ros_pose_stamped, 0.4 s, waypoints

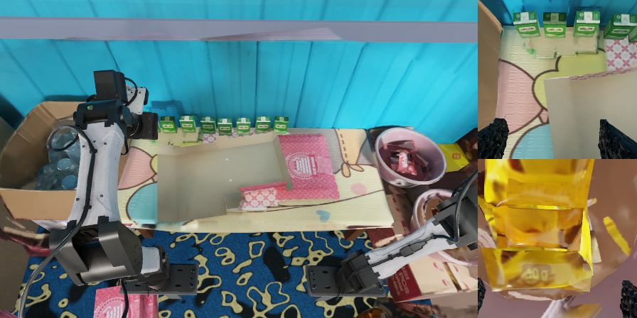R 133 -623 83, 2 -3 -100, -43 -90 2, 94. L 338 305 264, 57 0 -82, 0 -100 0, 64. Camera -147 49 854, 55 -1 -83, 1 -100 1
right_pose: {position: {x: 0.1325, y: -0.6232, z: 0.0826}, orientation: {x: 0.976, y: -0.219, z: 0.011, w: 0.012}}
right_gripper: {position: 0.0938}
left_pose: {position: {x: 0.3378, y: 0.3053, z: 0.2642}, orientation: {x: -0.954, y: 0.000, z: -0.301, w: 0.001}}
left_gripper: {position: 0.0644}

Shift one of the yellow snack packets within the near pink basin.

right_pose: {position: {x: 0.1296, y: -0.6143, z: 0.0767}, orientation: {x: 0.977, y: -0.212, z: 0.000, w: -0.005}}
right_gripper: {position: 0.0940}
left_pose: {position: {x: 0.3379, y: 0.3057, z: 0.2639}, orientation: {x: -0.952, y: 0.003, z: -0.307, w: 0.004}}
left_gripper: {position: 0.0647}
